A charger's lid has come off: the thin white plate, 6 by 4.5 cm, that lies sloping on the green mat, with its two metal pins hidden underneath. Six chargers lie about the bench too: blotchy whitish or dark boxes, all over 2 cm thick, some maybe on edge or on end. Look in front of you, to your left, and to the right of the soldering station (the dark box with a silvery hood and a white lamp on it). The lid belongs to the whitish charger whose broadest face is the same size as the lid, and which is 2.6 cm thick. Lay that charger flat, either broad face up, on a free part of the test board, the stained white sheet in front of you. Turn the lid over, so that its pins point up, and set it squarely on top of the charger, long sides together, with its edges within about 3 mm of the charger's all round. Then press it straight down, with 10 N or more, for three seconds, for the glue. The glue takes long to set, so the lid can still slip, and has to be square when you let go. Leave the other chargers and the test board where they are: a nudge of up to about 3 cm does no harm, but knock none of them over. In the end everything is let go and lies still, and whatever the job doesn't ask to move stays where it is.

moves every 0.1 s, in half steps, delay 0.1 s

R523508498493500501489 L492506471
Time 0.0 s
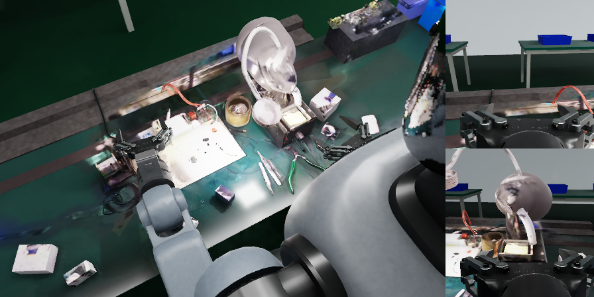C560 R567678374444526579582500558103e654625243 L445681377466528590593501536103e509674227

R546516496485502504489 L485512441499496502500
R558520495483502503491e562448528 L479516425499494502500e485466421
R538510496490500502500e559458534 L490510453e470472438
R536506500488500496490 L490510453497498501495
R545506504481502497491 L489508441497498501495
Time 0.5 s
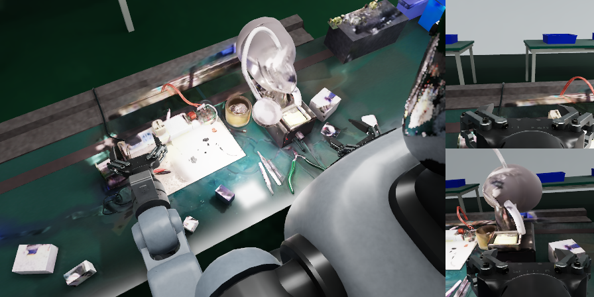C560 R576681373444532577582508557093e662619247 L441683366463528589593502538103e507669217

R550502507481502497493 L481510426e499460435
R533500505488500496500 L486506451499498502500e490468453
R530498506488500496491e522474515 L488508452497496501500
R536498509484502496492 L487506440496496498500
R543498512481502493494 L483508427496496498500
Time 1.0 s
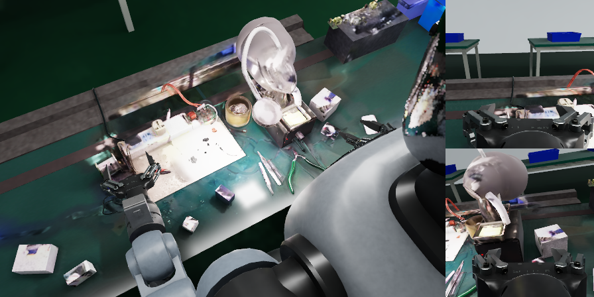C560 R586683375447544572584514553082e667611249 L439685353461528588592502540099e507662205

R527498509489500495500 L488502452
R524496510489500495493 L489504450496498498494e501466462
R532502512483502494493 L485502439495498497494e502458456
R539498517484504492495 L481506426492496498500
R525498512490502493500 L488504452
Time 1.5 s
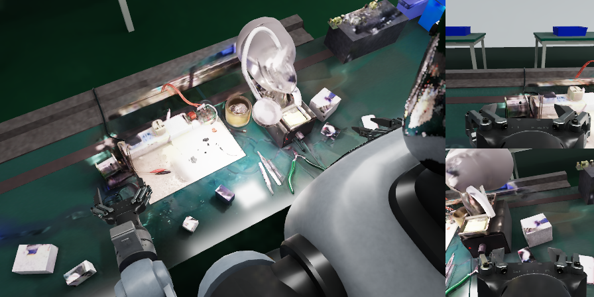C560 R596683378451558565586518548071e672608254 L434687336460533585591502542094e510652194

R523500512490502493500 L488502452496498498500
R530504515484504492500 L485502439495498497500
R535502520483504489500 L479506425491496496500
R521496517492502494500e532476543 L487502454495498497500
R521500517492504494500e537466552 L487504454492496498500
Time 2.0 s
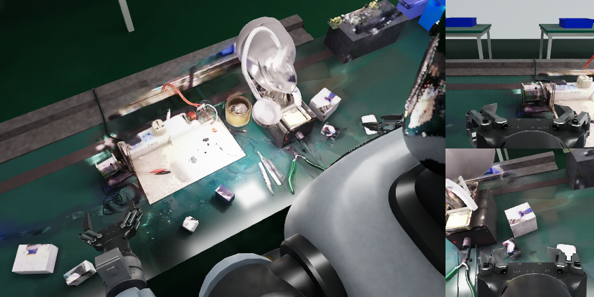C560 R604684381458569559588518543070e676608260 L431688322459538583590501544093e514643186

R530514512485504490500 L485506439491496496500
R533514519484506488500 L481506426489496495500
R522506515491504491500e526474551 L486506451493496496500
R516508517493504492500e531462560 L486506453491496496500
R525522512486506488500 L485508441488496492500e502462479
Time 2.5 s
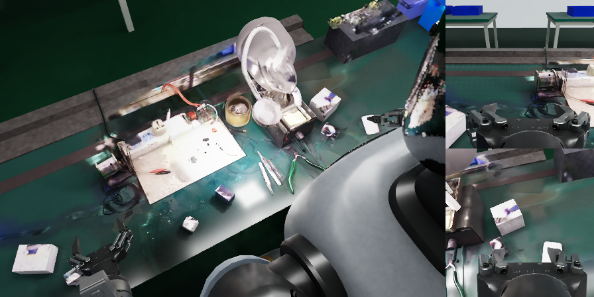C560 R609686385465578553591516537070e683603272 L427689308458545578588501547093e516636181

R529522519486508488500 L478510427486494493500
R518512518493506492500e519474556 L487506454491496496500
R514518516494506490500e521462571 L486510453489496495500
R519534512488508488500 L481516439487494491500
R519536516488510488500 L476516432485492490500
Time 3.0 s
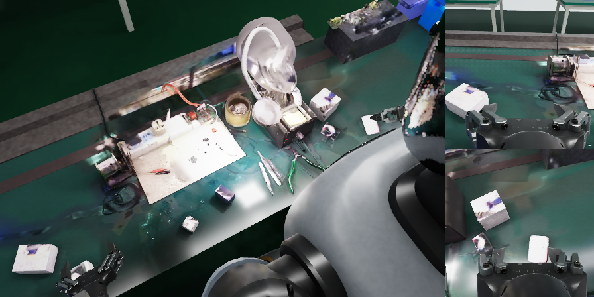C560 R615691389476585546595510530070e688598288 L423692294458555572586500551093e517628178

R513524513493508492500e509474567 L484512452489494495500
R506522510496506494500e508464569 L487512462491496496500
R509530504495506491500 L489516463490496493500e481474488
R505530503495506491500 L484514465489494495500e476470486
R503522504496506494500 L488512470491496496500
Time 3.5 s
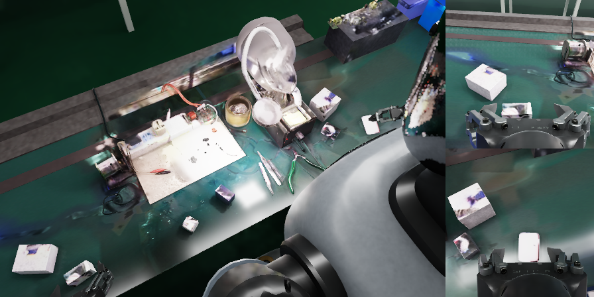C560 R618698392487589543597504522070e690594304 L419695283458564564584500555093e515623175

R502516505e499486542 L492510476493498496500
R503514504499504497500e498484535 L492508480495498497500
R504514500 L495506484496498498500e482474491
R502514501497502496500 L495506484496496498500e477468488
R504512502497504496500 L495508482495498497500
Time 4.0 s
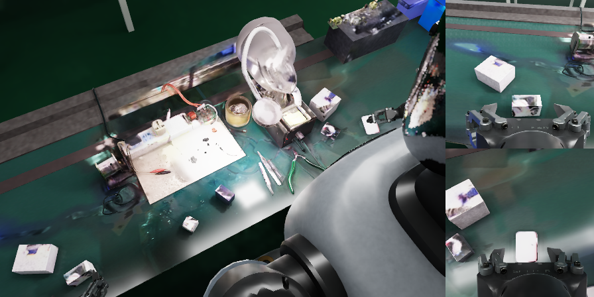C560 R618702393491590542598501519070e690593313 L417697278458568560582500557093e512619173

R501510503 L496508485495498497500
R500508500 L495506488
R500504500 L496502494e485480495
Re499496511 L497500496e487480496
L500502496
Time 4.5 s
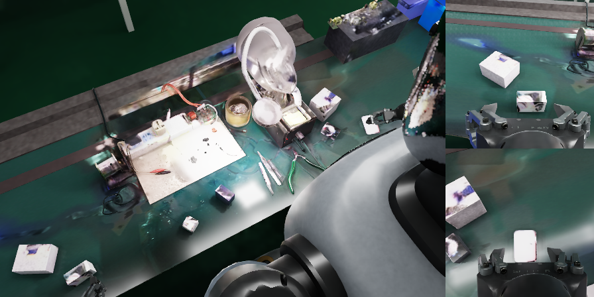C560 R618704393493591542599500517070e689593316 L417698276458570558581500558093e509615172

hold
hold
hold
R499510506 L505520512500496500500
R498518513 L510538525500492500500
R500516509 L512528526
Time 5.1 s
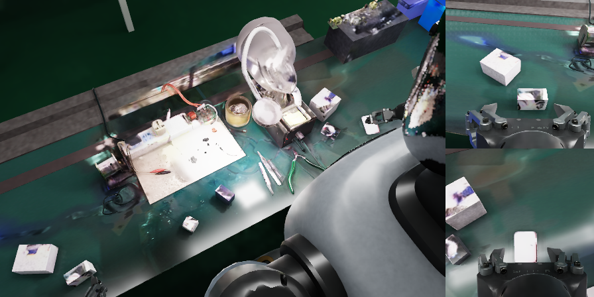C560 R618705394492591542599500517070e689592318 L417701277457571556580501560093e507615172

R499512511 L500522522e470506503
R498514513 L489524522e458504504
R498514513 L492526521500498500500
R499508506 L494514513
R499506506 L496510513e477500502
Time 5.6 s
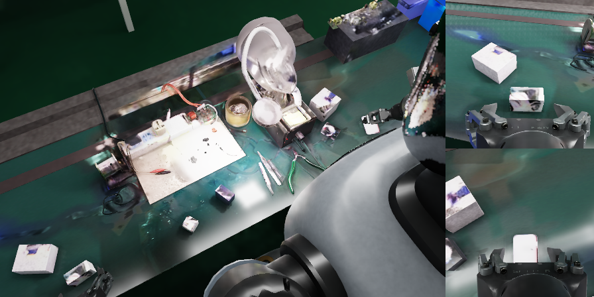C560 R618708396493591542599500517070e688592324 L417707282456571555579501562093e502620174

R499506506 L492510512e470496503
R499508506 L493512510
R497506505 L494512508
R497506505 L492510512
R499506506 L492510512
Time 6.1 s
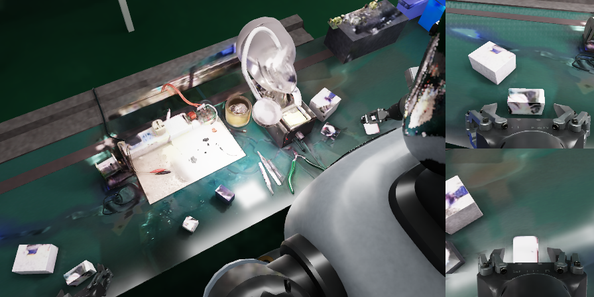C560 R618710398493591542599500517070e687591327 L415710284456571555578501562093e498620175

R500506504 L494508508e477496502
R501502503 L497502505500500500460e480492499
R499500502 L500502500498502499460
L500502500500500500466
L500500500500500500485
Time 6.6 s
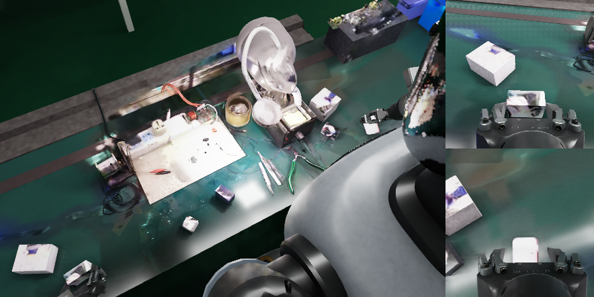C560 R618711398493591542599500517070e687591328 L414711286456571555579501562065e494620175

L500498500500500500491
L499498502500500500491
L499500502500500500491
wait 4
R500506500500500500489
R500512500500500500489
R501516498498500499491
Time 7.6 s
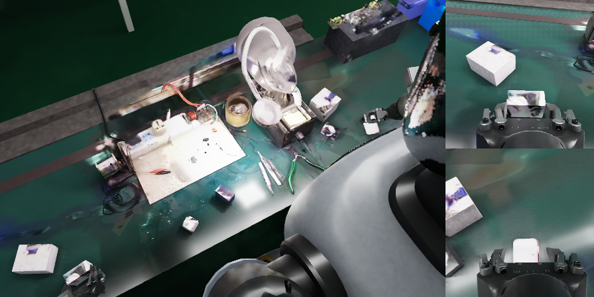C560 R617711399492590542599500517065e687591329 L414711285456571555579501562059e494620175

R501514498
R501512498
R502510496
R503510495
R502510496
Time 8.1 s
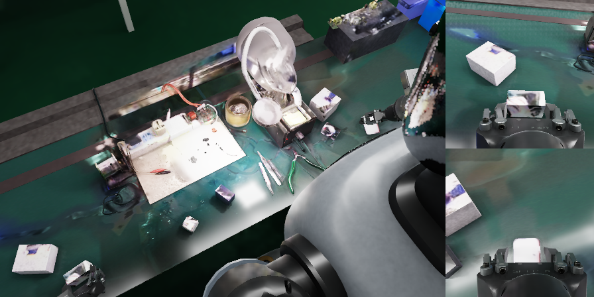C560 R617714399493591542599500517059e685591332 L414711286456571555579501562059e494620175

R502512496
R504512497
R504512496
R500500500
R500500500500500500500
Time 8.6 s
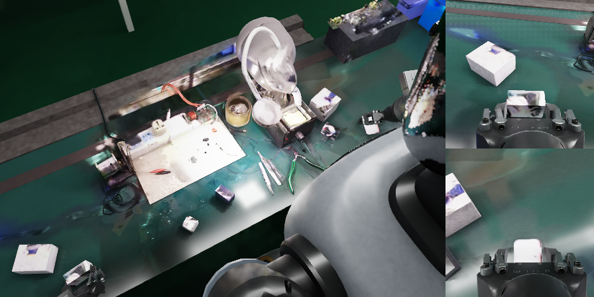C560 R617715400492590542599501517059e685591334 L414711286456571555579501562059e494620175

hold
hold
R501500498
R501498498
R501498498500500500477
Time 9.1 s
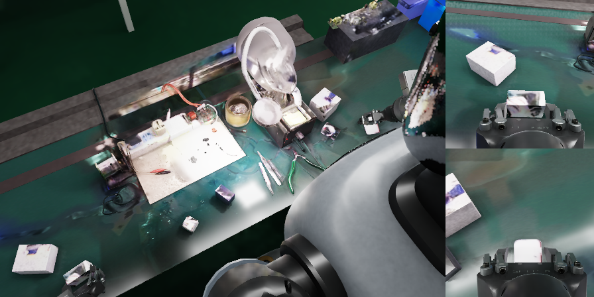C560 R617715400492590542599501517059e685591334 L414711286456571555579501562059e494620175

R501500498500500500477
R499500497500500500483
R499500497500500500492
R499500497500500500492
R499500497500500500492
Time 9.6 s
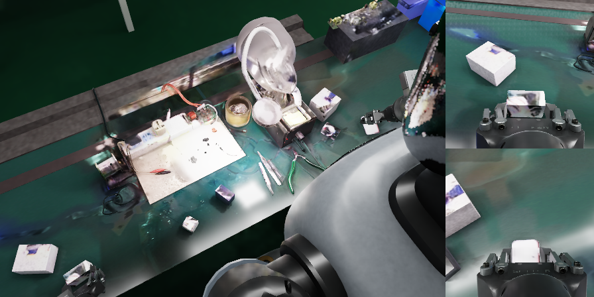C560 R617715400492590543599500517044e685591334 L414711286456571555579501562059e494620175

hold
hold
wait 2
R500476500 L508472506502494492490
R500450500 L513444513503490486490
R481434497503496508490 L517444529504486479490
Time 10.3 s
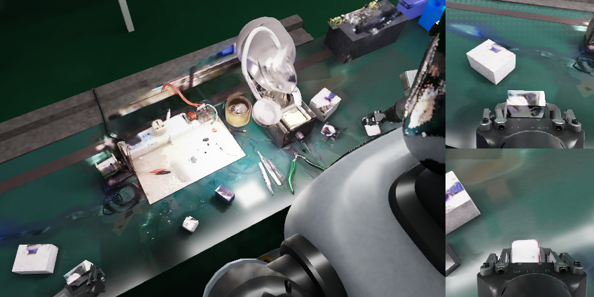C560 R618712399493591542599500517044e686591330 L415708286458573554577497564059e494621176

R467434490505494513490 L523466534504480473490e472504506
R458444481506492519490 L524474541507478472490e461506512
R449450477509488522490 L526480537504480473490
R451458469506488523490 L525482539503478472490
R452462467506488523490 L525480544505478471490e452516521
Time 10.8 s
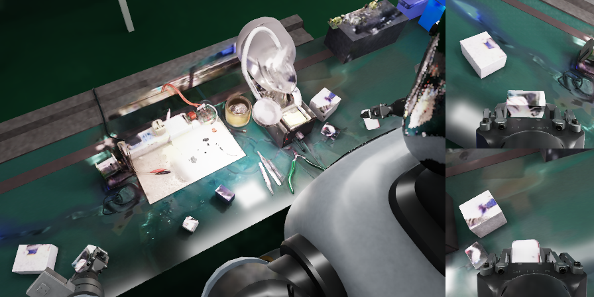C560 R609699394477587545596513524044e690593312 L422702293468581549559477577059e489625178

R452466472507490521490 L527482545505478471490e436494517
R452470470507490521490 L527488536502478474490
R449474468507488521490 L529488541503478472490
R452480465505490521490 L529486546505478471490e434488525
R452482467505490521490 L526488546504476473490e429480525
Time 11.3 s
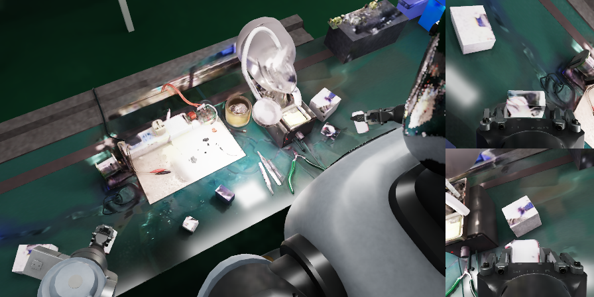C560 R596691387456577547589529535044e690591299 L430699304481586546532461586059e477629185

R451484469505488521490 L529496537500476473490
R451486469505488521490 L531496542503476472490
R452488470507490521490 L526494546503476472490
R455490469507490521490 L528496547503476472490
R455492469505490521490e499514497 L528496547504476473490
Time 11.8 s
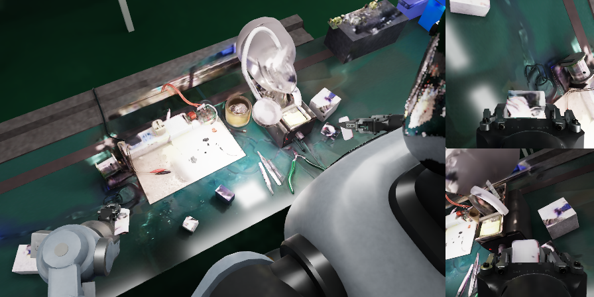C560 R584686379439565546579542545044e690591296 L437698314492589545504455589059e464629192

R453494472505488521490e500520504 L532498547503476472490
R453492474507488521490 L530498548503474472490e494552544
R453494474507490521490 L531498551504474473490e506566547
R451494473505490521490 L535500555505474471490
R451496473505488521490 L533500554503476472490
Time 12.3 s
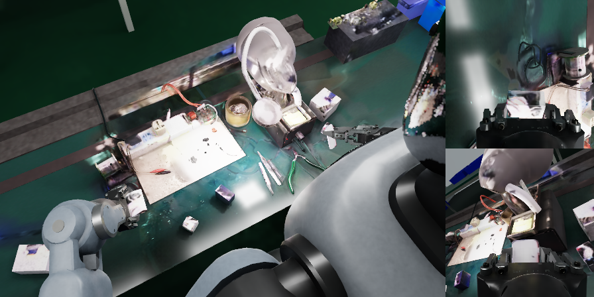C560 R570684370422547542563554556044e690596299 L447697327506588547469456584059e461640203

R450496475508488520490 L534502553503474472490
R450498475508488520490 L536504554505474471490e534574553
R448494474507488521490 L540506555503474470490e546580556
R450494475507488521490 L539506557503474470490
R451494478507488521490 L537504556504474473490
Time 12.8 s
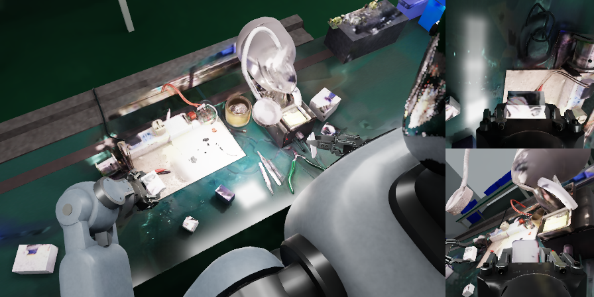C560 R557682363411529535545561566044e689605307 L456698341517584552440467573059e466655216

R450494480508488520490 L540510554503474470490
R450494480508490520490 L542510554503476470490e564562556
R450492480507490521490e475580474 L540512554503474470490e575562560
R449492481507488521490 L544510555503474470490
R470496492505494512490 L522506531502484483490
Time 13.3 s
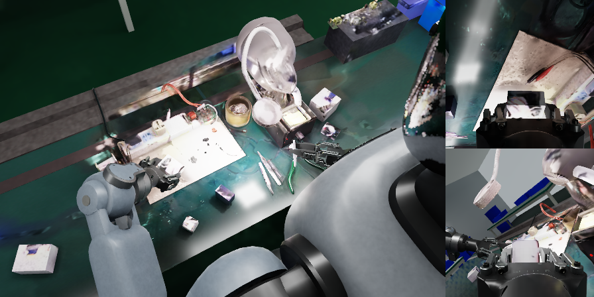C560 R543679356404509526526563573044e684622304 L467701354525577559418484555059e479668228

R474498494504496511490 L521506526501488485490e550526534
R470494489505494513490 L522508531502484483490e561530539
R468494488505492513490 L531508533503484481490
R483498498504496506490 L512504517501492489490
R486500497502498505490 L505512509500496496490
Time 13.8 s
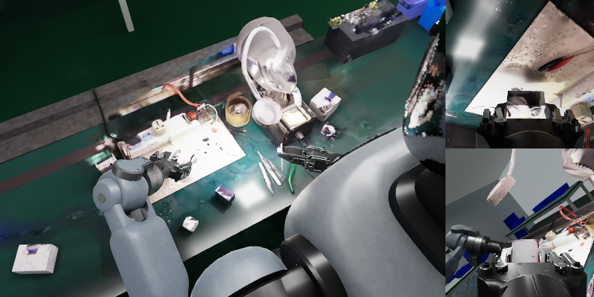C560 R536678352402497521514563577044e679633302 L474703362528572563411496544059e491674236

R485498495502496505490 L504518506500496496490
R485496495504496506490 L506520505
R487496498504498506490 L504520502499498497490
R488498496502498505490 L504516502499498497490e521506506
R488498496 L506516501500498496490e524506505
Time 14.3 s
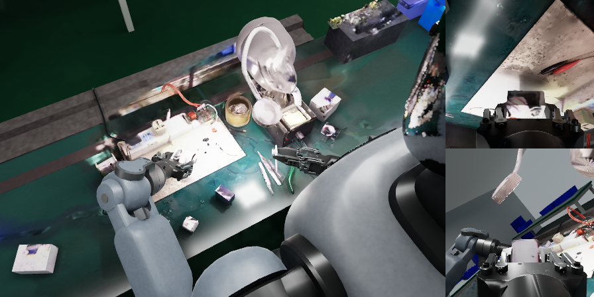C560 R533677351402492518510562578044e676638302 L474706363528571564409498542059e493675237

R487498498503496504490 L505514503
R487498498502496505490 L501514503501496498490
R495500502 L502510501
L501506498
hold
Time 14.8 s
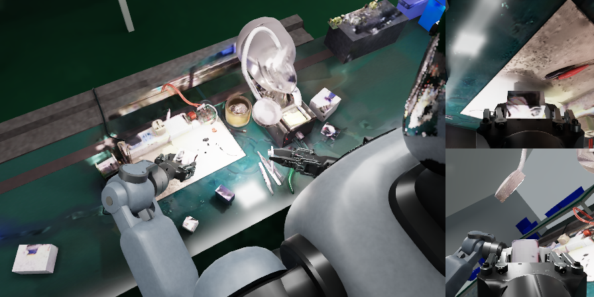C560 R530677350402489516506562579044e674641302 L475709364529571565409500541059e497676239

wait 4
L500504500
L500510500
L501514498
L501514498
L500514500
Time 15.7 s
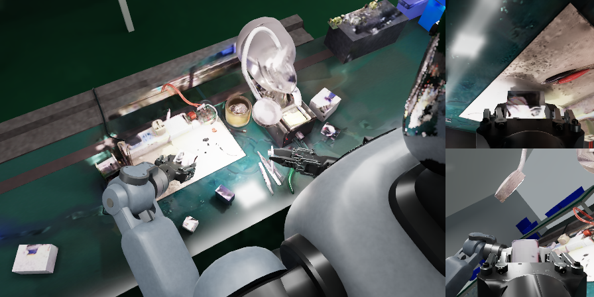C560 R530677350402489516506561579044e674641302 L475711364529571565409500541059e498676238

L500514500
L500516500
L500500500
L500500500500500500490
hold
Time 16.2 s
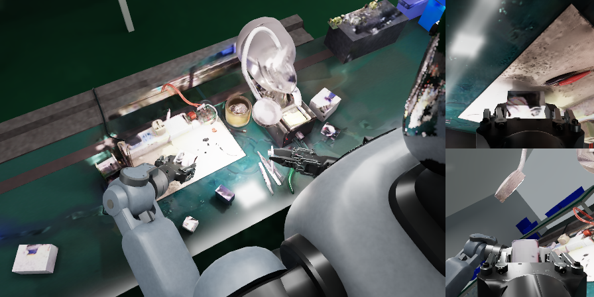C560 R530677350402489516506561579044e674641302 L475712364529570565409500541059e498676238

hold
L500502500500500500519
L500502500500500500519
L501502498500500500515
hold
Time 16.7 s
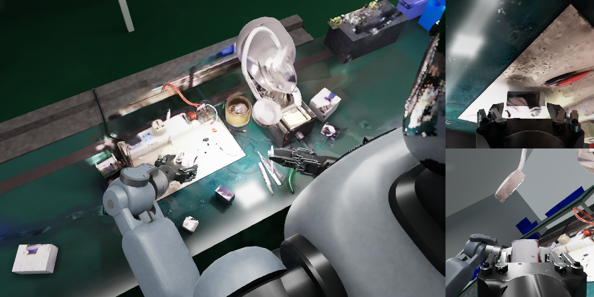C560 R530677350402489516506561579044e674641302 L475712364529570566409499541074e498676238

hold
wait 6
L496464489
L491428478
L510424476510512507500
L536440478518522513500
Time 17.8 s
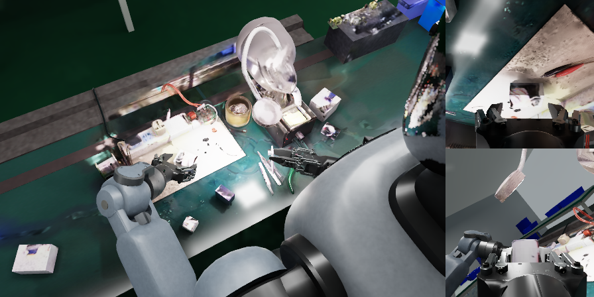C560 R530677350402489516506561579044e674641302 L474706362529570565409500541076e496676237

L553460475520526514500
L552464477519526516500
L552468477519526516500
L554468477522528515500
L556472477522528515505
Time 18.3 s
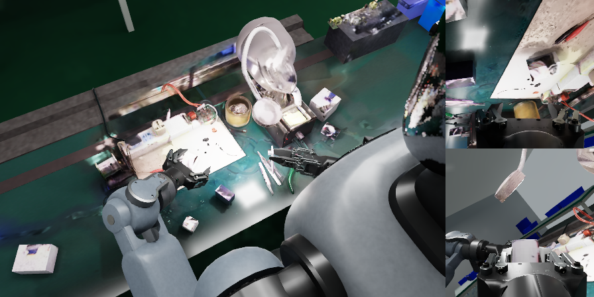C560 R530677350402489516506561579044e674641302 L486694357535562570421480558076e499673227

L554474477520526514505
L554474477520526514505
L554474477519528516500
L554476477519528516500e490482466
L553474479522528515500
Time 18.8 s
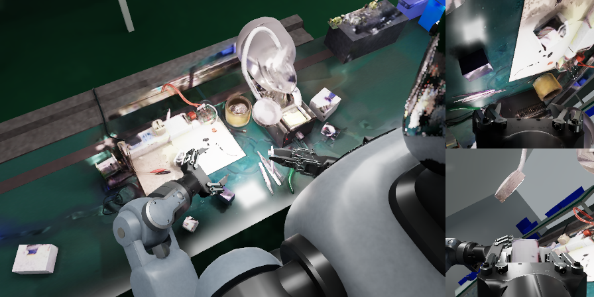C560 R530677350402489516506561579044e674641302 L499687351545554571441458569081e501670218

L554478477520528514500
L553478479520526514500
L550478480520528514500
L548480479520528514500
L529488487511516510500
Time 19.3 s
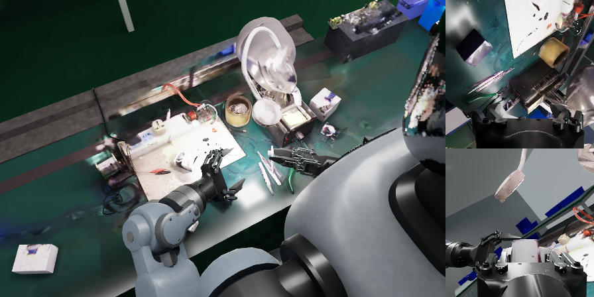C560 R530677350402489516506561579044e674641302 L513680346556547568469436570081e499665211

L526490488508514506500
L528488489511516510500
L528488489511516510500e465484485
L520492492508510506500e465482485
L515496492506510505500
